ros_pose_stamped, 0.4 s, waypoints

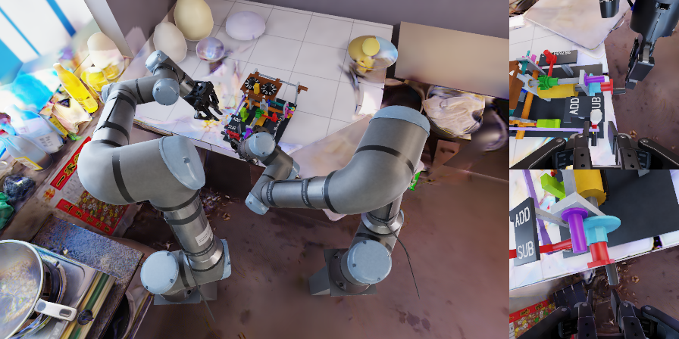R 476 75 85, 42 29 -86, -53 -69 -49, 27. L 587 154 197, -7 -53 -85, -87 45 -20, 27. Camera -122 18 1068, 47 0 -89, -4 -100 -2
right_pose: {position: {x: 0.4760, y: 0.0754, z: 0.0846}, orientation: {x: -0.905, y: 0.332, z: -0.153, w: 0.217}}
right_gripper: {position: 0.0265}
left_pose: {position: {x: 0.5874, y: 0.1536, z: 0.1974}, orientation: {x: 0.478, y: -0.834, z: 0.218, w: 0.170}}
left_gripper: {position: 0.0274}

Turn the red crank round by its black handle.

right_pose: {position: {x: 0.4736, y: 0.0541, z: 0.0670}, orientation: {x: -0.919, y: 0.260, z: -0.186, w: 0.230}}
right_gripper: {position: 0.0270}
left_pose: {position: {x: 0.5873, y: 0.1534, z: 0.1972}, orientation: {x: 0.477, y: -0.834, z: 0.218, w: 0.170}}
left_gripper: {position: 0.0270}
